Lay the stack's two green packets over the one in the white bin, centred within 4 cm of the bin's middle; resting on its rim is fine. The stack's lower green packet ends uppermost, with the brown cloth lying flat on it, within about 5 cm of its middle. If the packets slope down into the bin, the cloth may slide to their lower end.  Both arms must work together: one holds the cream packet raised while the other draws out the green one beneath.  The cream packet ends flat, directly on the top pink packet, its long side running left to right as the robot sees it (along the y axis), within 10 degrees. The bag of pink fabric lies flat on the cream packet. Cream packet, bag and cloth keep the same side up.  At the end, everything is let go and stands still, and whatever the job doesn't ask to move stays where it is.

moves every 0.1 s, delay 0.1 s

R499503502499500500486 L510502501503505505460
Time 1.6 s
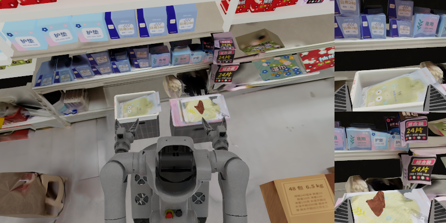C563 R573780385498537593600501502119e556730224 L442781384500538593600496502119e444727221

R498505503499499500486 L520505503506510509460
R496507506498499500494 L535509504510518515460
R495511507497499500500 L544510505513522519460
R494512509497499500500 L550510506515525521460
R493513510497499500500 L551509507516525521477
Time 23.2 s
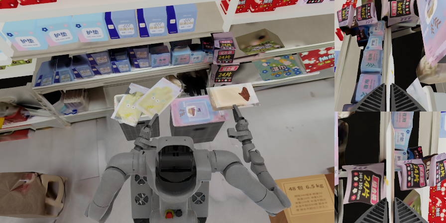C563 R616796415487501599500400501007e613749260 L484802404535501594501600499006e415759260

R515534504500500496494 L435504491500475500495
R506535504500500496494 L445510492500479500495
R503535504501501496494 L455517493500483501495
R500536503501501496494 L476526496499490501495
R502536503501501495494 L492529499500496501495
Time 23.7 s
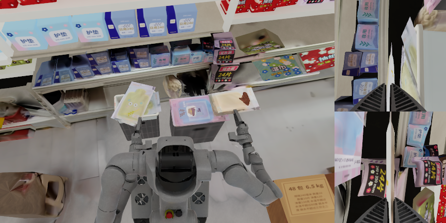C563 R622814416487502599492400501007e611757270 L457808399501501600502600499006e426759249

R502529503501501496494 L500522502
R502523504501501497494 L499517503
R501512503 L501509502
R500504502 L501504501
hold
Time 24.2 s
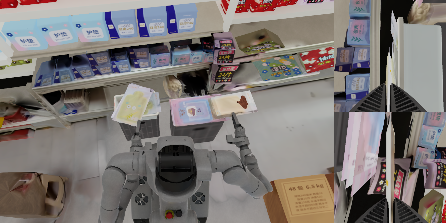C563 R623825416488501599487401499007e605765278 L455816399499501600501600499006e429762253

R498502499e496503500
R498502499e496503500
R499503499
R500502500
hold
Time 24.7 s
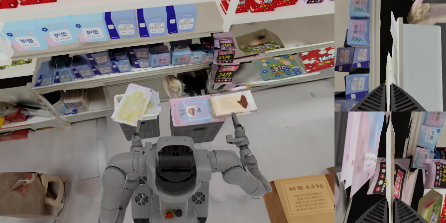C563 R622825416488501599487401499007e604765278 L456816400499501600501600499006e429762253

hold
hold
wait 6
L501500500500500500528
L501500500500500500528
L500499500500500500522
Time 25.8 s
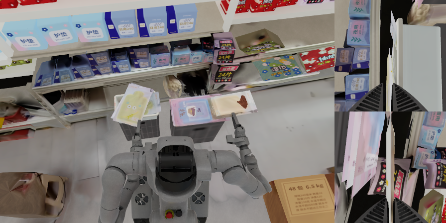C563 R622825416488501599487401499007e604765278 L456817400499501600501600499020e429762253

hold
hold
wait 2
L499500488
L499501477
L498502465
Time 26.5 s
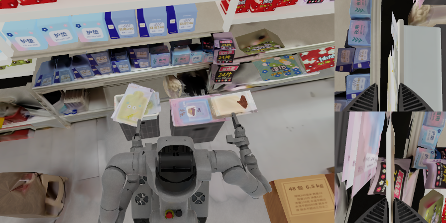C563 R622825416488501599487401499007e604765278 L456816397499501600502600499032e429761251

L498501459
L498488461495502498500
L497475466491503495500
L516468484484509490538
L534469499476513485538
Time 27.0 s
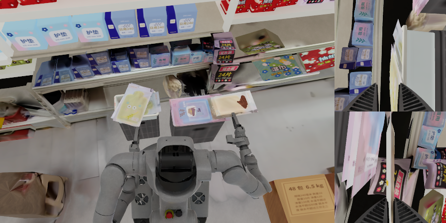C563 R622825416488501599487401499007e604765278 L456810382503509600507599490040e424749240

L552477515475514483522
L562490524476514484500
L561495533478514485500
L558491539480513485500
L555491542480512485500
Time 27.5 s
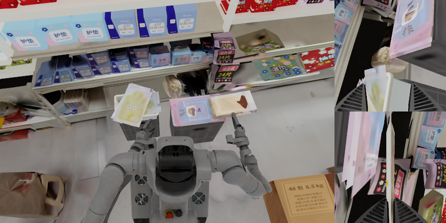C563 R622825416488501599487401499007e604765278 L482807390533547582526579444069e414746247

L555490543480511485500
L554491545479511485500
L553493547479511485500
L552497548479511484500
L552503546477512484500
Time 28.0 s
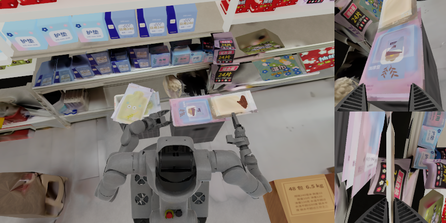C563 R622825416488501599487401499007e604765278 L511809406564561548527540413069e418769287

L549508542478512485500e514493601
L546510540479511485500e513481595
L529510534485507490500
L521504527490505493500
L514499513495503496500e505487530
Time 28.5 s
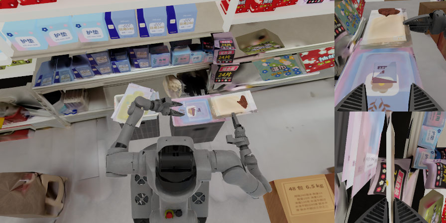C563 R622825416488501599487401499007e604765278 L533817421584553513515501401069e425767328

L506497507e498492514
L497499505
L498500502
hold
hold
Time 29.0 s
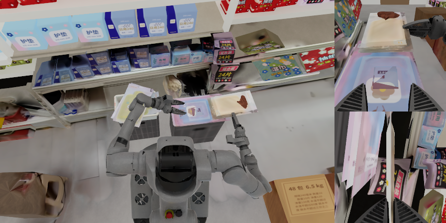C563 R622825416488501599487401499007e604765278 L535816423585552510513498401069e427764335

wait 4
L505508501
L509516502
R496505499 L515523502
R492510498 L516528503e508496511
R488513497 L514526502500499500500e505495511
R489513498 L507521504
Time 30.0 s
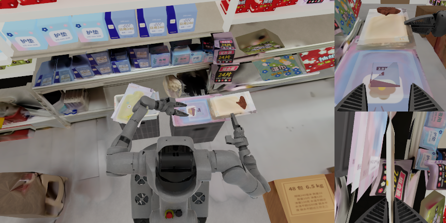C563 R621828416488501599487401500007e603766278 L541826424585551510513498401069e430764338

R484508498 L504518503
R479504498e486506492 L505515501
R473504495e485504487 L504508500
R474504494 L502503499
R471503494
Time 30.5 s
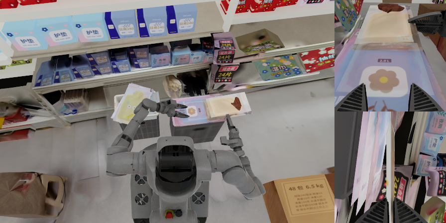C563 R613830415489500599487401499007e597769277 L542834425585552511515497401069e432763341

R464503494 L503500499
R471503494 L502500499
R471503494 L502500499e497496503
R471503494 Le496496503
R470503494 L498498502
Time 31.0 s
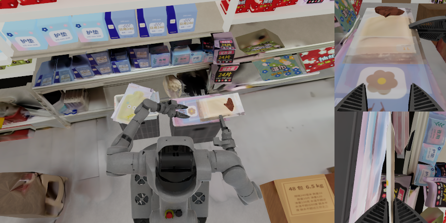C563 R599830414488501599487401499007e593769271 L543834425585552511514498401069e432762341

R471502494 L500495500
R471502494 L500494498
R471502494 L499495498
R471503495 L499496498
R471502495 L500496497
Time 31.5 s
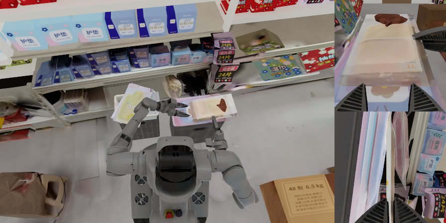C563 R586830412488501599487401499007e588769267 L543830426585551511514499401069e431762341

R471502495 L500497497
R473502494 L500499497
R475502495 L500502497
R483503491499500503494 L496495496e490495501
R488503488499501506494 L491488496e485494499
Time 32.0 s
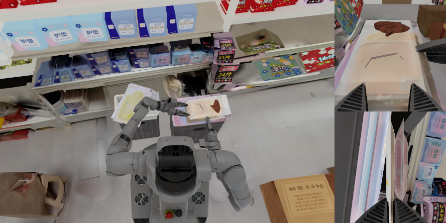C563 R575831410489501599487401499007e582770264 L543828425585551511514499401070e429762340

R493504485499501508494e490498491 L484478498
R494503485500501508494 L482471497
R497503486500502508494 L482470494
R497503486499502508494 L482471493
R498502491499501505494 L486478493
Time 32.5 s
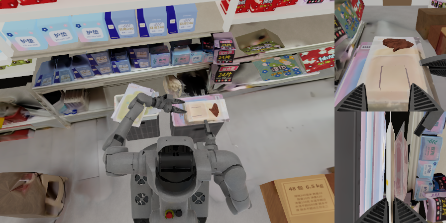C563 R572832405491501600499400501007e579769261 L535814425585551512514499401070e422760338

R499500495 L489484494e482489500
R500498498 L495493495e487490502
R500498499 L496500499
R501498499 L500502498
L501501497
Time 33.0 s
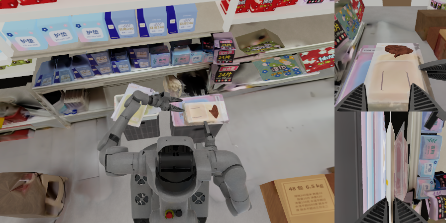C563 R572833403491502600502400502007e578768260 L531808424585551512514499401070e416757338

L502501497
L502502497
hold
hold
hold
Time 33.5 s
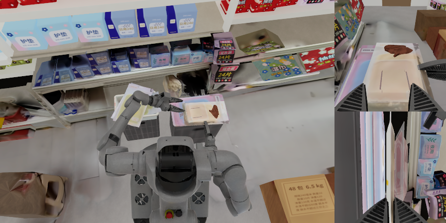C563 R572832403491501600502400502007e578768260 L532808423585551511514498401070e416757337

R497504499500502500494 L493498496500498500500
R494507499500504500494 L486495493500496500500
R493510500 L474494485500493500500
R494508501 L467492479499491500500
R497505501500500499523 L460493472498490501500
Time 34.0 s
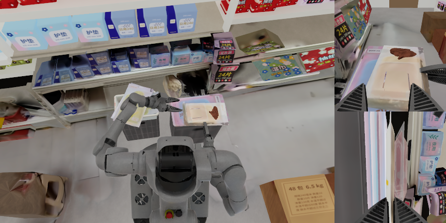C563 R572835402495501600503400501007e575769260 L524804422584551519522499402070e410757329

R496504501500500499523 L457493469498489501500
R496503500500499499519 L455494468499489501500
R496507499498499500505 L456495466498489501500
R496507488 L457495466497488500500
R496507478 L459494466497488500500
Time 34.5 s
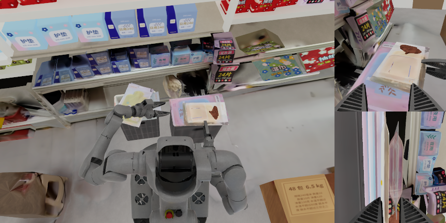C563 R572834402496499600502400499026e575769260 L501795411578551536542500409070e399755301

R501503471496501504500 L459495466498489500500e493486435
R505495471495503509500 L458495467498488500500e499485435
R513485480491507519500 L457497469498488500500
R516478490488509527500 L457497470497488499500
R514473495488509531500 L456498472498487499500
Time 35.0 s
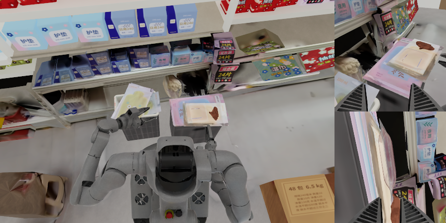C563 R576830393502508600522403508028e575762249 L477789399568551553561500421070e398748270

R512475494488509531500e489472469 L455498473499487499500
R510480496488510531540e483477476 L454499475499487499500
R508484498488510531540 L453499477499486499500
R509488500487510530540 L452499478499486499500
R509490501487511530528 L451500478499486499500
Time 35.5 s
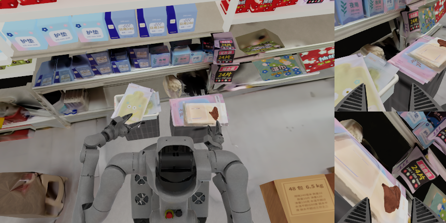C563 R583818393508533594571432518070e571751237 L452787388554551567578500438070e410741244

R509490501487511530518 L451500479499486499500
R509490502488511530506 L451500480499486499500
R509488504489511530500 L456500482500487499500
R507488505489510530500 L460500484500489499500
R504490505491508523500 L470500488500492499500
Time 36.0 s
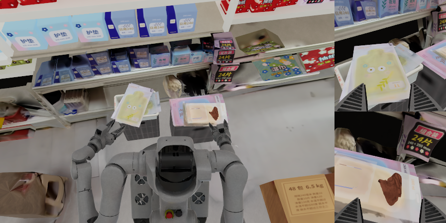C563 R588813393501557582598482511091e563756242 L428786379537551577590499457070e423735230

R501491506494506517500 L478501491500494500500
R499495504498503509500 L489500495500497500500
R497498503500500504500 L496500497
R496501501
R498501501
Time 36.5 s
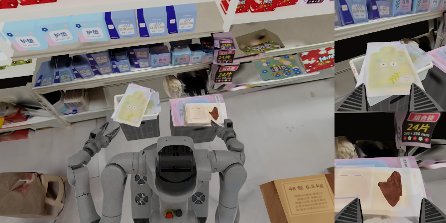C563 R590810395495562578600502505091e562765253 L421786376532551580593498464070e428734228

R497501500
R497502500
R497502500
R498501500
hold
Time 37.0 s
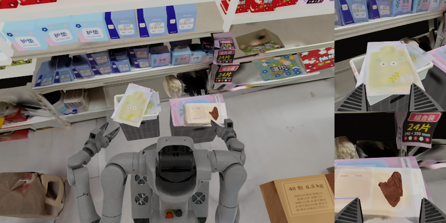C563 R589810395495562578600502505091e562766254 L421786376532551580593498464070e428734227

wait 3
R499506509
R499511517500501500500
R502518531500503499500
R504523540500503499500
R504524543
R505522540501502499500
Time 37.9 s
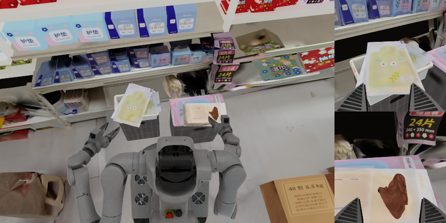C563 R588819407495563578600503503091e562771264 L421786376532551580593498464070e428733227

R504518534
R503517528
R504515522
R503513519
R503506512
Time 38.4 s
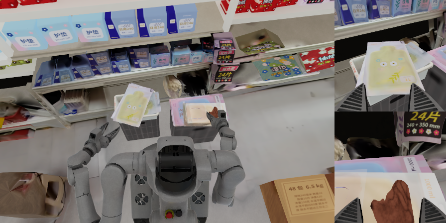C563 R588829420496562578600504502091e562776276 L421786376532551580593498464070e428733227

R503501505
R504499501500501499460
R503499501500501499460
R503499501500500499460
R502499500500500499460
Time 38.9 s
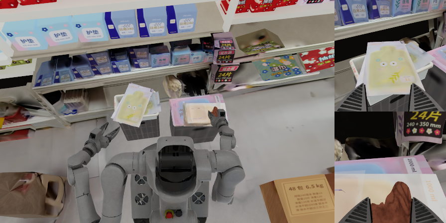C563 R588830422497562578600503502061e562776278 L421786376532551580593498464070e428733227

R502499500500500499460
R501500500500500499460
hold
hold
R501490500
R501481500
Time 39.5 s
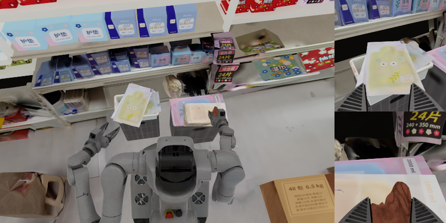C563 R588830422497562578600502502061e563777278 L421786376532551580593498464070e428733227

R501468500
R501460500
R501464501
R500473501
R500486501
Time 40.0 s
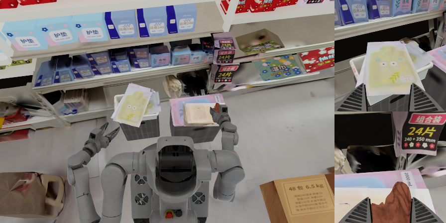C563 R589815422498563578600501502061e565777281 L421786376532551580593498464070e428733227

R500494501
hold
hold
hold
hold
hold
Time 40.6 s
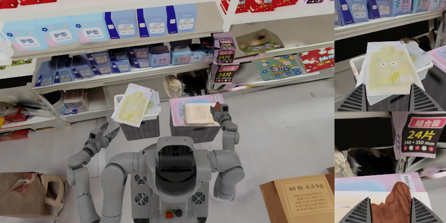C563 R589813422498562578600502502061e565777282 L421786376532551580593498464070e428733227

hold
R488497501500499500490
R477494502500497500490
R458490504500494500490
R449487505500493499490
R441484506500492500490
R441483507501492499490
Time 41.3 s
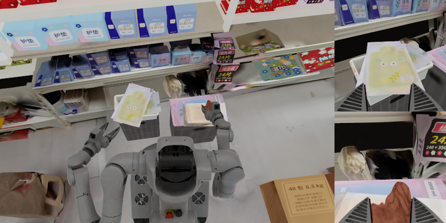C563 R569809423489563577599503511061e563778284 L421786376532551580593498464070e428733227

R440483508501492499490
R439484507500492499490
R439486508500492499490
R437488508500491500490
R434492507499491500490
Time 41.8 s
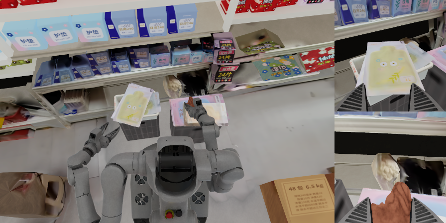C563 R538802426478562576596502526061e556778289 L421786376532551580593498464070e428733227

R432494507499491500490
R427496508499491501490e466490513
R430497508500491501490
R432497508501491500490
R433498508501491500490
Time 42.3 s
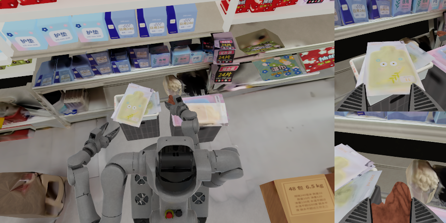C563 R504801427466563570591503542061e539774295 L421786376532551580593498464070e428733227

R433498509501491500490
R432497508501490500490
R430497508501490500490
R431497508501491500490e476485518
R429496507501490500490
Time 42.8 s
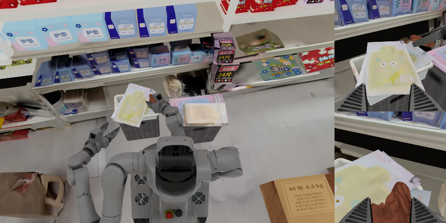C563 R471802430456563564583502556060e530769302 L421786376532551580593498464070e428733227

R429496507501490500490
R435500507501491500490
R440504506501492501490
R463515504501495501490e500497515
R485525504
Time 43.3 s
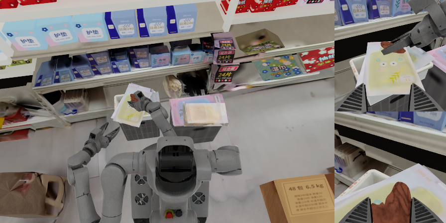C563 R441804432446562556574504567060e521762310 L421786376532551580593498464070e428733227

R498526502
R500522500e511508503
R500512499e510507504
R502504501
R501502500
